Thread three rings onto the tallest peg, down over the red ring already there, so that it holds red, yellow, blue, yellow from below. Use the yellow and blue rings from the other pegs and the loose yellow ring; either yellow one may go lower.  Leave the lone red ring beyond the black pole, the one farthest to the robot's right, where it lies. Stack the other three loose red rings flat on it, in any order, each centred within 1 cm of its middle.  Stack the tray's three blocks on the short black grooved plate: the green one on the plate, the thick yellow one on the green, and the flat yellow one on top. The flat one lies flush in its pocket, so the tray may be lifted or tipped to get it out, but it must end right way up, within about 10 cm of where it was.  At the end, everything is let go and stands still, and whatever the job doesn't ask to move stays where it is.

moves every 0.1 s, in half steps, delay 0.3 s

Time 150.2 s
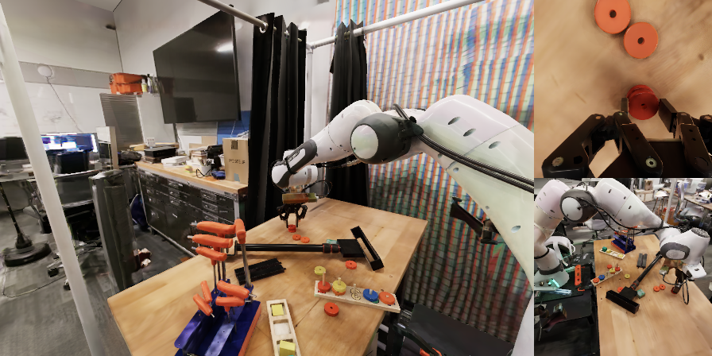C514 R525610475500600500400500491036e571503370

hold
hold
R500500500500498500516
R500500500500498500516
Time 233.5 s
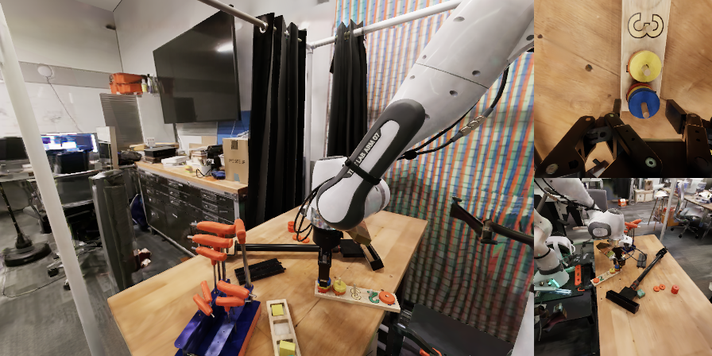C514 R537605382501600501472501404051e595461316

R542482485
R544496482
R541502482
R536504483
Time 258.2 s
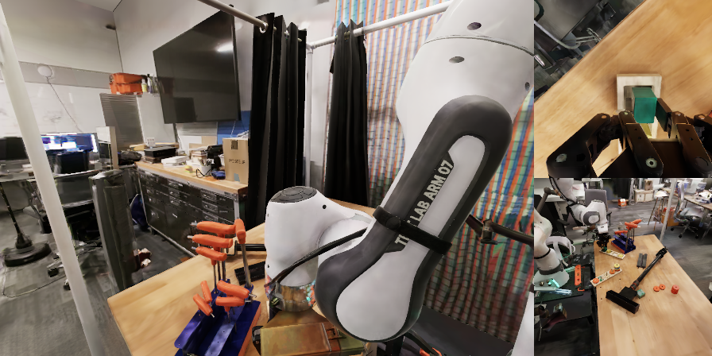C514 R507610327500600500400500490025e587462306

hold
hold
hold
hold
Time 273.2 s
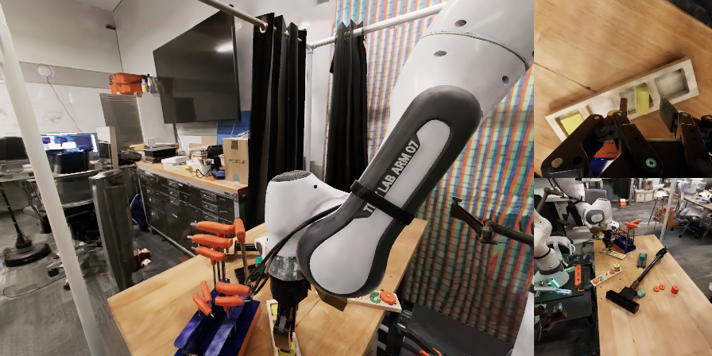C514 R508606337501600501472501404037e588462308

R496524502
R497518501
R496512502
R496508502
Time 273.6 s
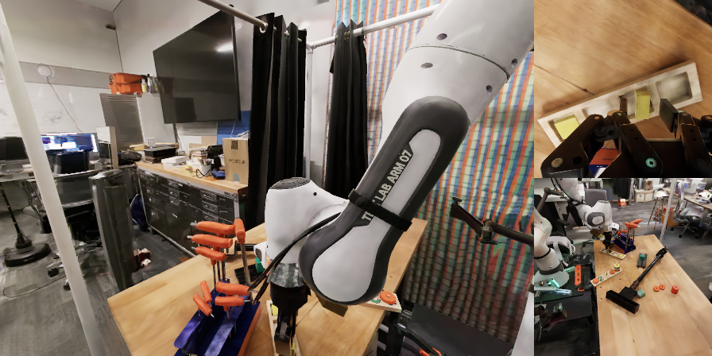C514 R508609337501600500475500403037e586462311

R496508502
R496508502
R498508503
R499506502
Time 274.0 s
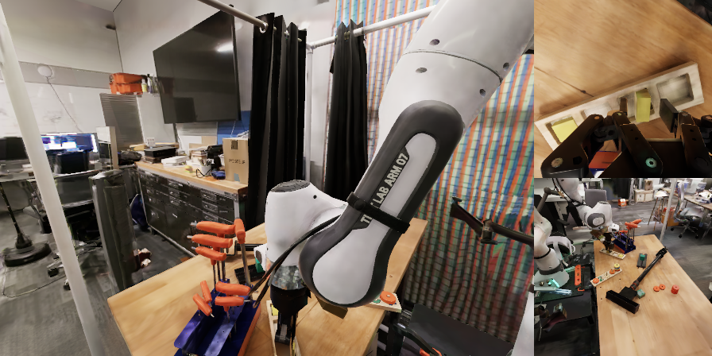C514 R507610337501600500475500403037e585462312

hold
hold
hold
hold
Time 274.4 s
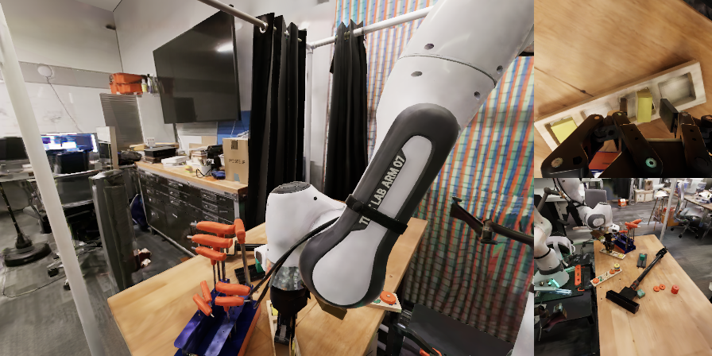C514 R507611337500600499474499403037e585463313

hold
R500498500502498501462
R500498500502498501462
R500498500500498500466
R502498501501498498475
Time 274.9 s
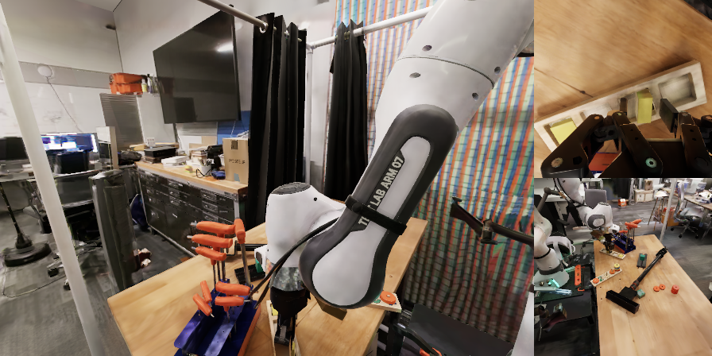C514 R507611337500600499475499403030e584463313

R502498501501500498484
R502498501501500498485
R502498501500502500485
hold
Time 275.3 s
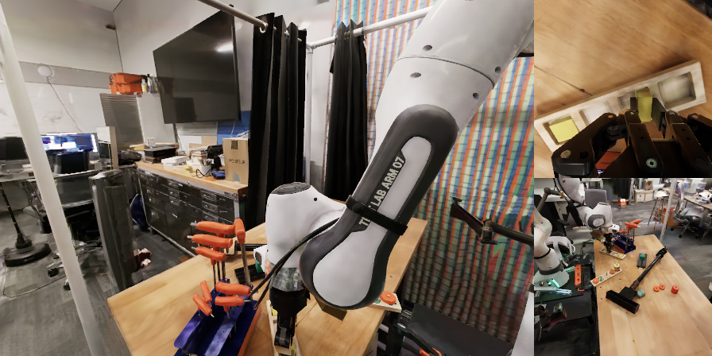C514 R507611337500600500476500403016e584463313

hold
hold
hold
R501472498
R501444498500504500490
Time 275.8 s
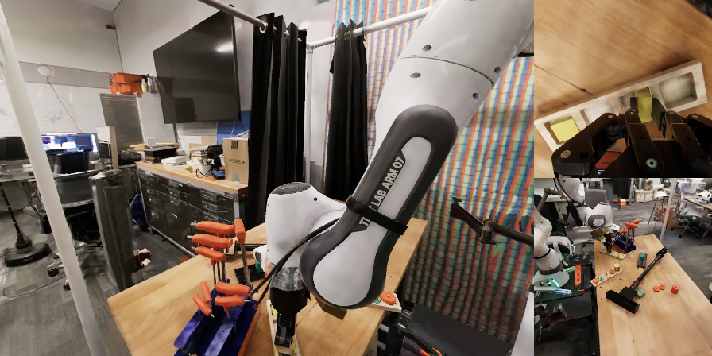C514 R507611338500600500476500403016e585462312

R502418521501518498490
R503402546501532498490
R503416570500538500490
R504438585500540500490
R507462589498538499490
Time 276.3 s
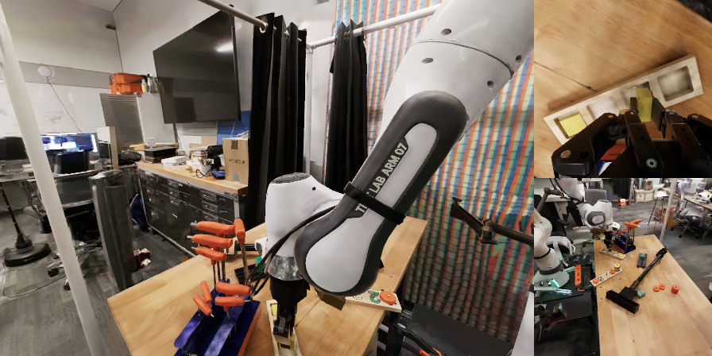C514 R507603340500600500469500405016e589461308

R499480589496538499490
R495488591497536498490
R489494594497534498490
R486502566497524498490
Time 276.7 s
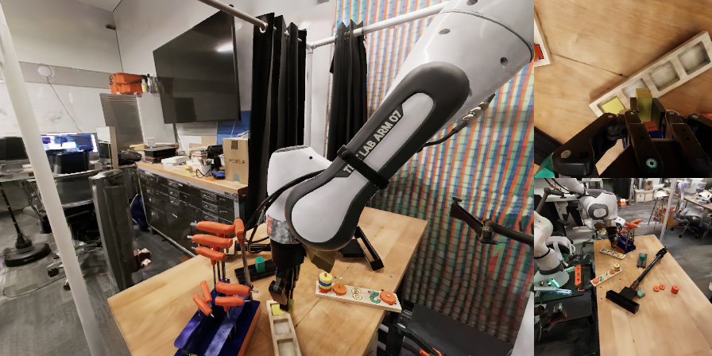C514 R508595354499600501451501413016e592461305

R479504566494526498490
R475504572494528498490
R470500586495532497490
R475502568495524497490
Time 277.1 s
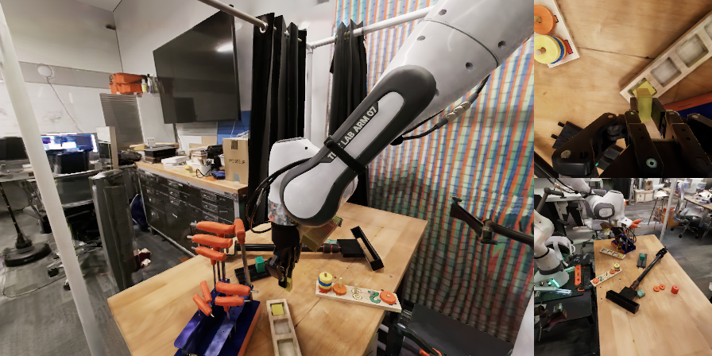C514 R508593366499600502439501421016e591461310

R470504569495526497490
R463506572495528497490
R457504584497532498490
R465506566497524498490
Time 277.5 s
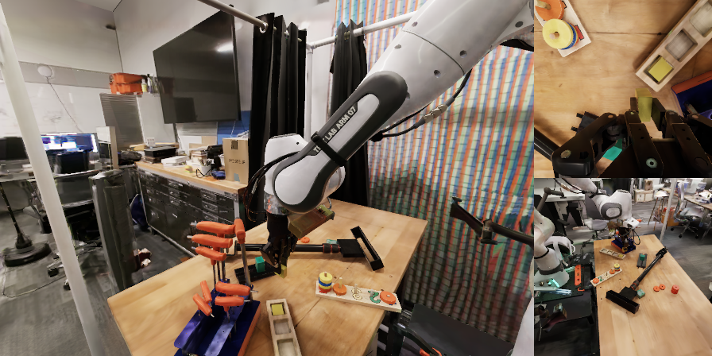C514 R506591377499600502429501429016e588462317

R461510568494524498490
R456510572495528497490
R448510579495530497490
R457512563495524497490
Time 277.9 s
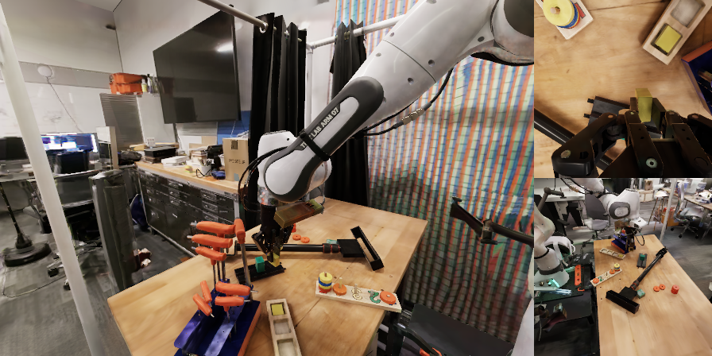C514 R500590388499600502420500441016e585465325

R459524557495524497490
R463532550495524497490
R466534547498524496490
R469534542498522496490
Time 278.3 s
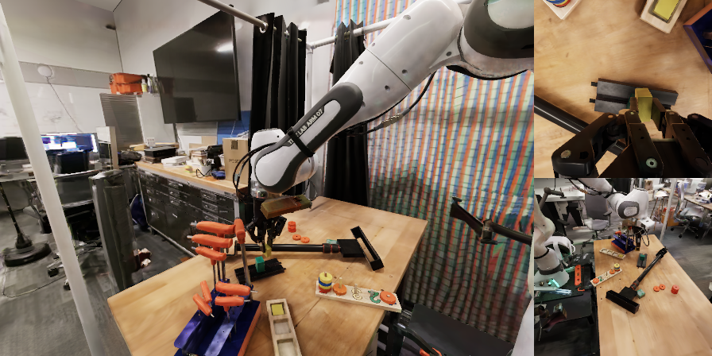C514 R496589396498600501414499450016e582467332

R476530532498518496490
R482532519498512496490
R489534509498506496490
R494536505499504494490
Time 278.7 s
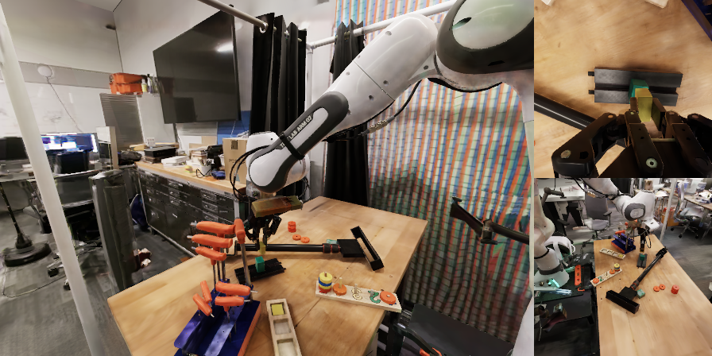C514 R492591402498600501409499459016e579470337

R495536504
R494536505
R494538505
R494534505
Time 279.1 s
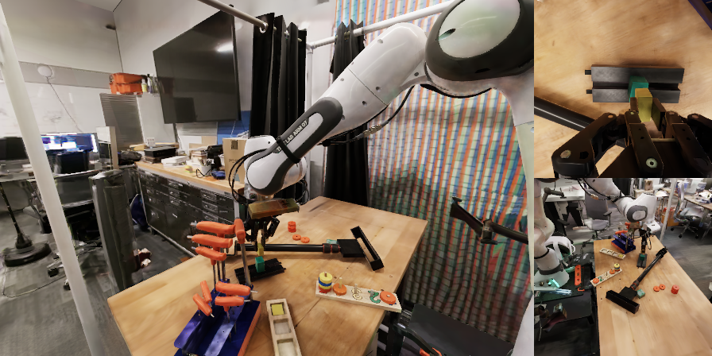C514 R491594403499600500408499461016e578472339

R493528507
R491522506
R491520506
R491518506
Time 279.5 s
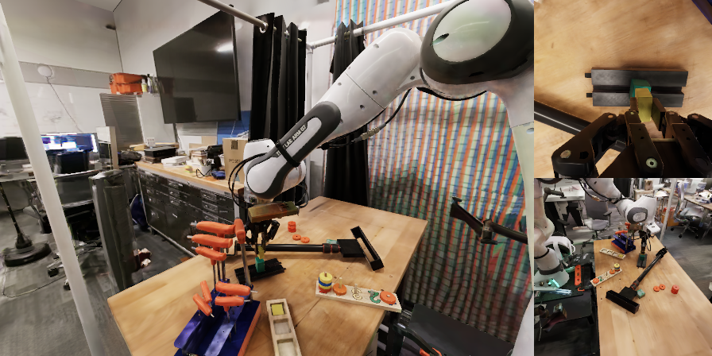C514 R492596403500600500408500461016e577473340

R493518507
R494518505
R494514505
R496508502
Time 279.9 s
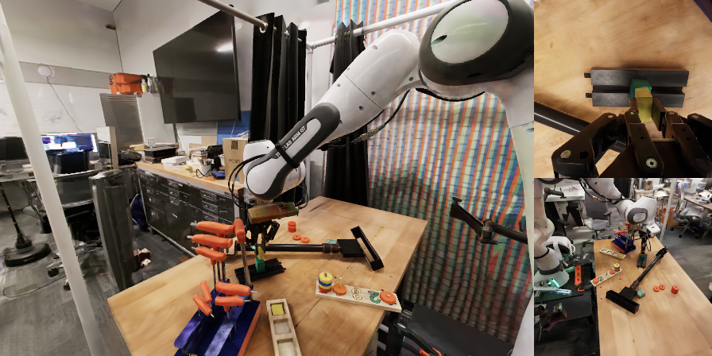C514 R491597403500600500408500462016e576474341

hold
hold
R503496499
R503496499
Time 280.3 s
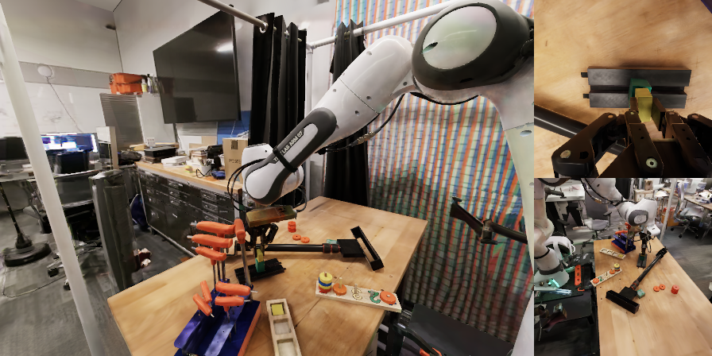C514 R490599404500600500407500462016e575474342

R503496499
R503498499
R504498498
R504498498
R504498498
R504498498
R504498498
R504498498
R504498498
R504498498
R504498498
R504498498
R504498498
R504500498
R504500498
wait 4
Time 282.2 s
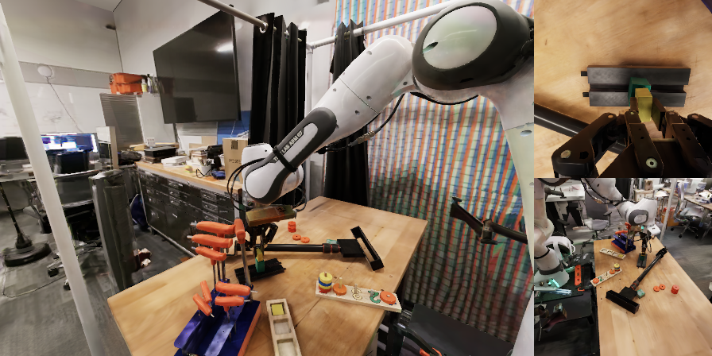C514 R490598404500600500407500462016e575474342

hold
R500500500497500501540
R500500500497500501540
R498500499499500502540
R497500498499500502540
R495500497499498502540
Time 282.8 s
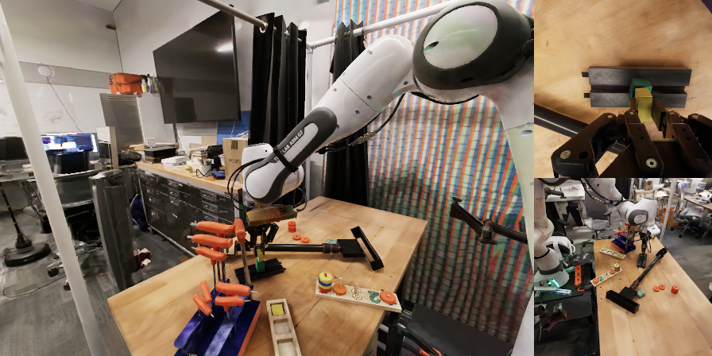C514 R491599404501600500407501462025e575474342

R495500497499498502532
R495500497499498502524
R497500498499500502515
R496500499499500502506
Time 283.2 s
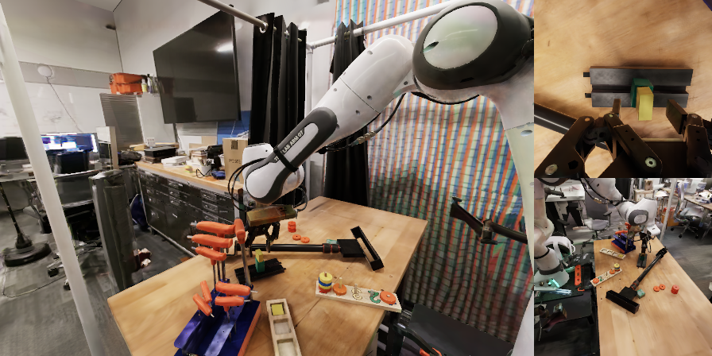C514 R491598404501600500407501462065e575474342

hold
hold
hold
hold
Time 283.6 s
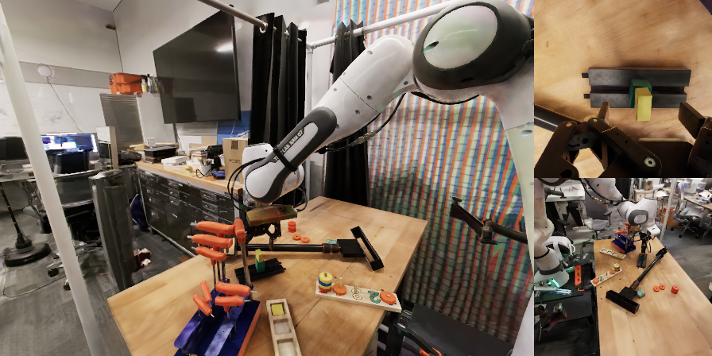C514 R491598404500600500407500462076e575474342

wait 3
R508482496504500501500
R517466492509502501500
R543468476522506503500
R569478463534512504500
R572490462532512503500
R584496451535514502500
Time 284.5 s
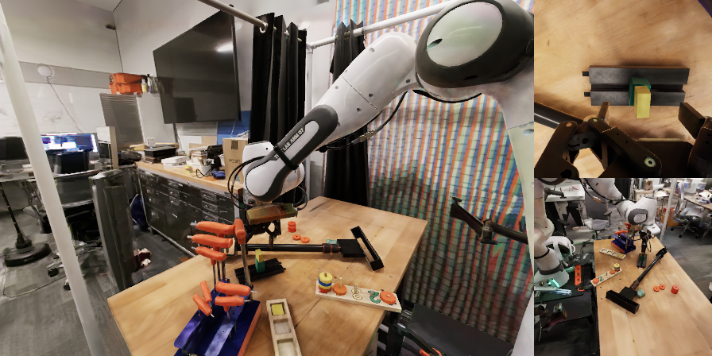C514 R491596404499600502407500462076e577472339

R587496448538516504500
R572496455533514505500
R573496446535514509500
R576494443538516512500
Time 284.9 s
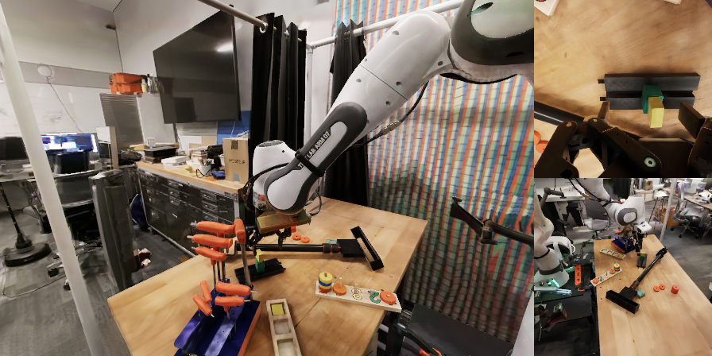C514 R500595399498598519406504467076e582467330

R563494451532514510500
R563494439529512510500
R560492434531512512500
R556490436528512512500
